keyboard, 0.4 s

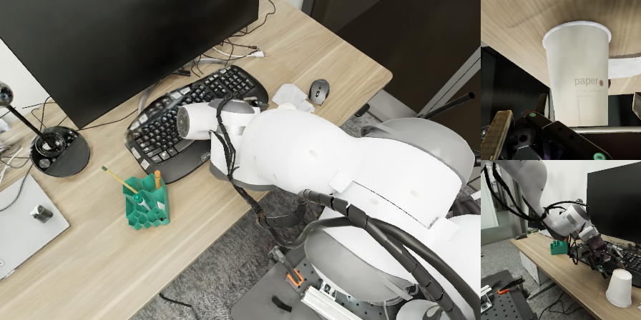R 119 773 530, 70 57 43, -51 -1 86, 88. Camera 857, 1 89 45, 100 -1 0

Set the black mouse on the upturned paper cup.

> d28 r19 w34 k10 q7 j10
